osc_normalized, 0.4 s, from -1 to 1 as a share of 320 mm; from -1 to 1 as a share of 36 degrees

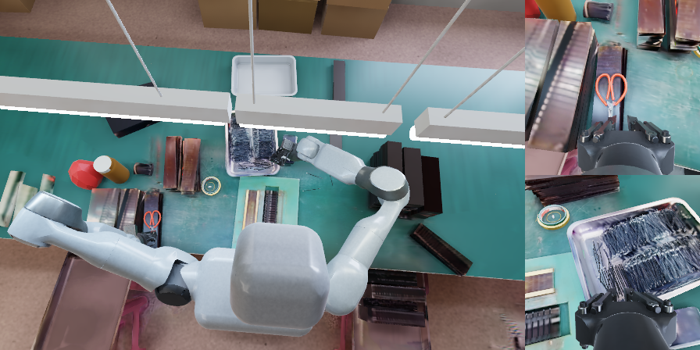R 558 -13 92, 16 48 -86, 98 -20 6, 15. L 164 477 103, 34 8 -94, 23 -97 0, 21. Camera 32 -9 1386, 32 2 -95, 8 -100 1

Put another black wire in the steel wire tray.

[0.018, -0.466, -0.045, 0.044, 0.031, -0.835, 0.65, 0.000, 0.000, 0.000, 0.000, 0.000, 0.000, 0.51]
